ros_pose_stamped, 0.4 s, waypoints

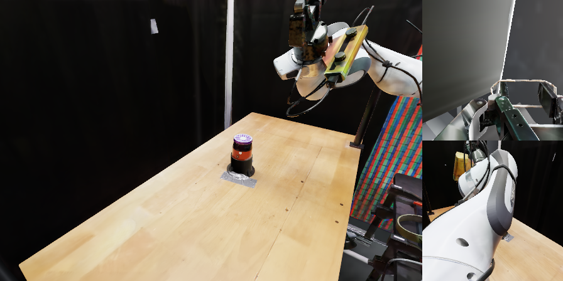R 512 206 548, 1 68 73, -1 -73 68, 41. Camera 350 671 473, 56 -68 -48, -77 -63 0
pose: {position: {x: 0.5124, y: 0.2056, z: 0.5478}, orientation: {x: 0.000, y: 0.368, z: 0.930, w: 0.008}}
gripper: {position: 0.0410}

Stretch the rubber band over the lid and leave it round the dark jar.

pose: {position: {x: 0.5130, y: 0.1645, z: 0.5795}, orientation: {x: -0.001, y: 0.214, z: 0.977, w: 0.007}}
gripper: {position: 0.0407}
